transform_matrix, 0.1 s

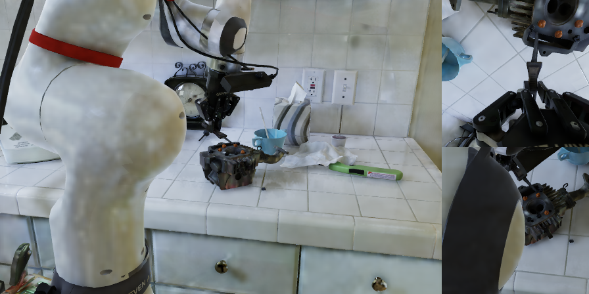R 610 64 116, 13 21 -97, -85 53 0, 21. Camera -369 -282 429, 89 30 -34, 32 -95 0
matrix: -0.517 -0.846 0.129 0.610 -0.821 0.533 0.205 0.064 -0.243 0.000 -0.970 0.116; gripper: 0.021

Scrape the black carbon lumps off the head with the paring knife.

matrix: -0.517 -0.846 0.128 0.608 -0.821 0.533 0.203 0.063 -0.240 0.000 -0.971 0.117; gripper: 0.000
